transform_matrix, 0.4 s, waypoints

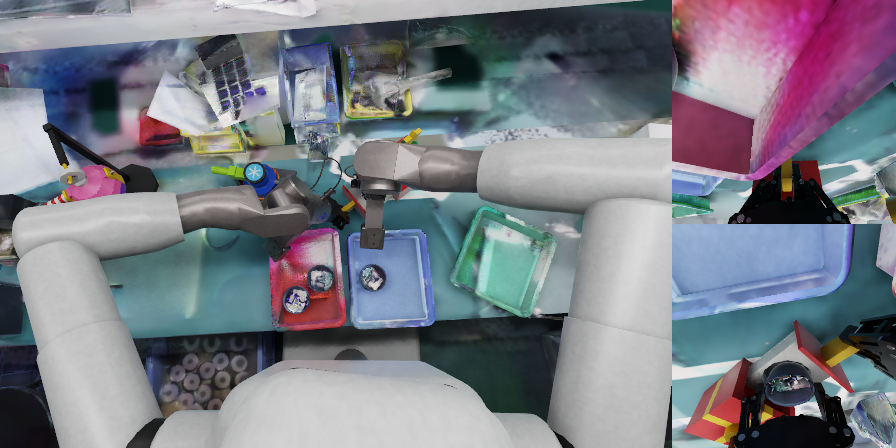R 452 -53 52, 26 -2 -97, 11 99 0, 61. L 393 20 38, 25 -33 -91, 79 61 0, 12. Camera 138 3 855, 27 4 -96, 1 -100 -4
right matrix: -0.961 0.106 0.257 0.452 0.103 0.994 -0.025 -0.053 -0.258 0.003 -0.966 0.052; gripper: 0.061
left matrix: -0.558 0.791 0.252 0.393 0.720 0.612 -0.327 0.020 -0.413 -0.001 -0.911 0.038; gripper: 0.012

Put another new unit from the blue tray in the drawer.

right matrix: -0.960 0.111 0.259 0.453 0.107 0.994 -0.027 -0.055 -0.260 0.002 -0.966 0.048; gripper: 0.020
left matrix: -0.564 0.791 0.237 0.388 0.728 0.612 -0.308 0.027 -0.389 -0.002 -0.921 0.032; gripper: 0.000
